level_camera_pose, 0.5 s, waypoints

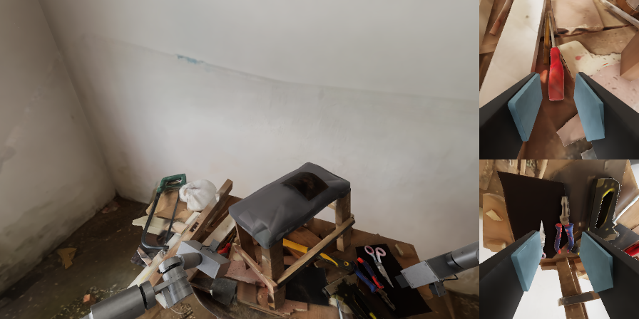R 488 648 345, -16 96 24, -95 -8 -31, 41. L -70 748 483, 36 74 57, 85 0 -53, 33. Base. Camera 793, 0 57 82, 100 -1 0
R622662336484596524405492469041 L482687371536574557585500447033 B500500500

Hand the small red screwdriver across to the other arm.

R622662336484596524405492469042 L482689371535574557585500447033
